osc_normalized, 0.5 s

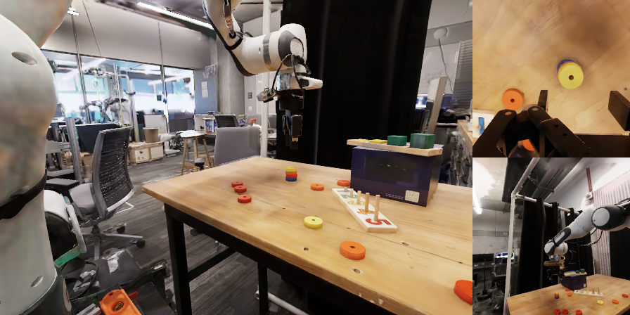R 670 146 113, 0 -1 -100, 64 77 -1, 62. Camera 65 -305 231, 63 75 -20, 76 -65 -3

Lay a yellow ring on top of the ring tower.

[0.002, -0.001, -0.001, 0.000, 0.000, 0.000, -0.50]
